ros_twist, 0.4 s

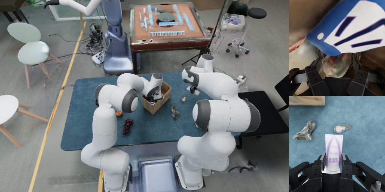R 479 -347 228, -1 0 -100, 71 -71 0, 31. L 515 -32 43, -1 11 -99, -24 96 11, 69. Camera -181 38 1169, 56 -1 -83, -5 -100 -2

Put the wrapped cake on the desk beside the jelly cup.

right_twist: {linear: {x: 0.000, y: 0.000, z: 0.000}, angular: {x: 0.00, y: 0.00, z: 0.00}}
right_gripper: {position: 0.000}
left_twist: {linear: {x: 0.000, y: 0.001, z: 0.001}, angular: {x: 0.00, y: -0.01, z: 0.00}}
left_gripper: {position: 0.069}
